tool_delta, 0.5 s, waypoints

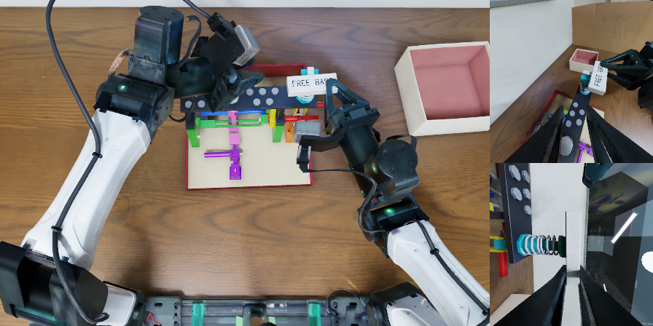R 150 618 346, -33 -1 94, -2 -100 -2, 16. L 15 596 367, 81 44 39, 43 0 -90, 31. Camera 900, 0 95 32, 100 0 0

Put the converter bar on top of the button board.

R499500504500499501485 L499501500500500500500
